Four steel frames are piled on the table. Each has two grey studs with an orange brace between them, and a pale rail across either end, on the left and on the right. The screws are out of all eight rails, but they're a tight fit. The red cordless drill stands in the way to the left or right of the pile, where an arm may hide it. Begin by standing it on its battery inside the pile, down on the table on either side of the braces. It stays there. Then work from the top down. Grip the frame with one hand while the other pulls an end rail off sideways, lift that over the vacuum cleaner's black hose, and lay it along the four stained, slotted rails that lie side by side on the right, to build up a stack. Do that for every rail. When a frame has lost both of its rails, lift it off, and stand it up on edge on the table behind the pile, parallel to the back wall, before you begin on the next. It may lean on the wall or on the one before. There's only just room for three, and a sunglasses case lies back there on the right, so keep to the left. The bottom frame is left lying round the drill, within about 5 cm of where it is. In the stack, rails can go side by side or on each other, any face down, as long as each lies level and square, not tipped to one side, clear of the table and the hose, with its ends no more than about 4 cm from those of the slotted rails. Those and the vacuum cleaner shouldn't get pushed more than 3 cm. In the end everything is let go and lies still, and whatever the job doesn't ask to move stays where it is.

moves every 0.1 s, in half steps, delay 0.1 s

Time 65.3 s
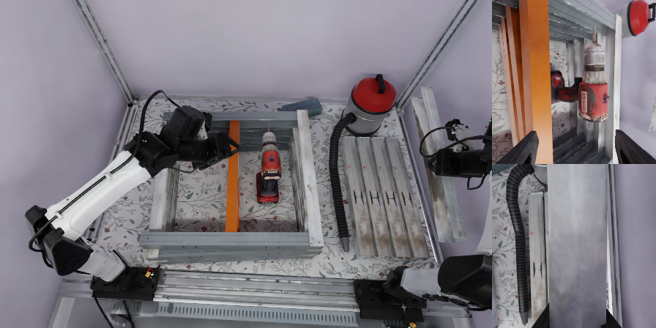C561 R630678349498589545600505494034 L488674356563570535575433499071

R540590499488494492490 L494532493498506537500
R533606500489494495490 L494536495498504541500
R527612499490496498490 L494538495497504543500
R515614501494496499490 L491540496497504545500
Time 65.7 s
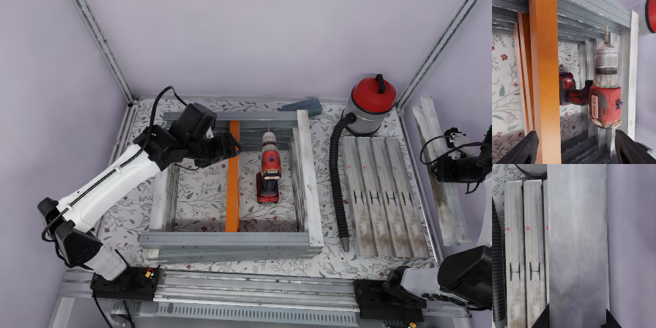C561 R637689349503591542600499496034 L488676358553577535583444499071

R509612500 L488540497496504547500
R504610502 L486540496497504545500
R502602501 L486538493496504542500
R502576501 L484532488495504535500
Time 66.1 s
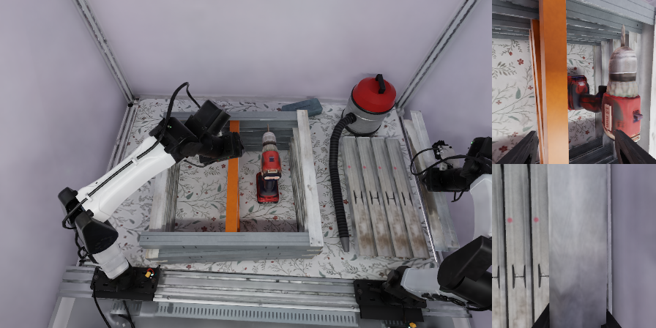C561 R638704349503591540600498497034 L489680360540585535591458499071

R500568500 L484526486494504531500
R501564498 L487520485497504525500
R496570494495500506490 L490518484496504522500
R494570489492500507490 L492518485497504521500
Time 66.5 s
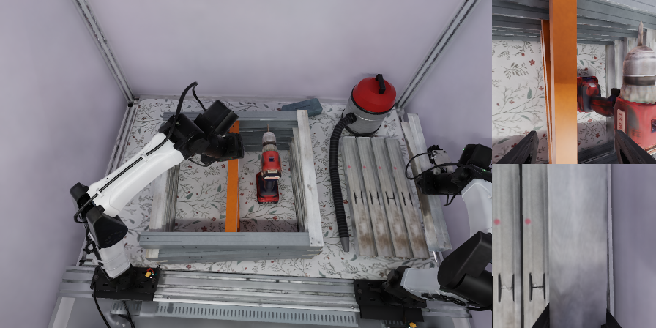C561 R639711350505590543600496497034 L488682361531588535594467500071

R493560486492500507490 L492518485496506518500
R493550486492500507490 L492518485496506518500
R492548485492500507490 L493516486496506518500
R492550483492500507490 L495514487497506516500
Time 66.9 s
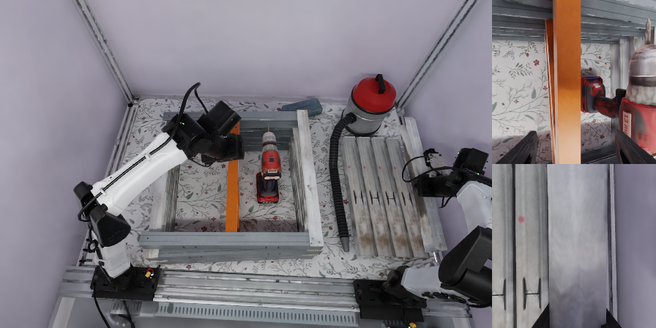C561 R639716351505590544600496497034 L488683361528589535596470500071

R490554480489500508490 L495514487497504516500
R490554480489500508490 L494516484497504516500
R490550480489500508490 L494514484495504515500
R490542480491500509490 L494514484495504515500
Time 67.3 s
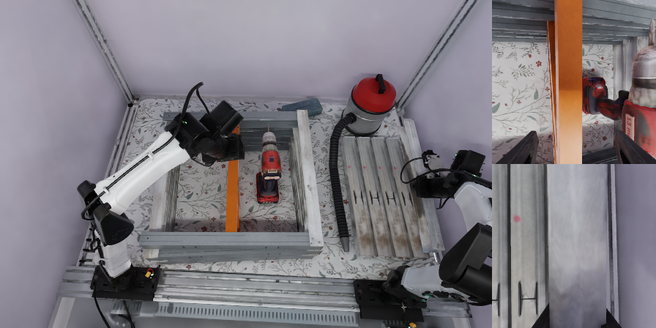C561 R639719351505590544600496497034 L488684362526590535596473500071

R488538479491500509490 L494512484496504514500
R488534479491500509490 L495512482496506514500
R486534478489500508490 L492510483495506511500
R487534476489500510490 L495510482495506511500
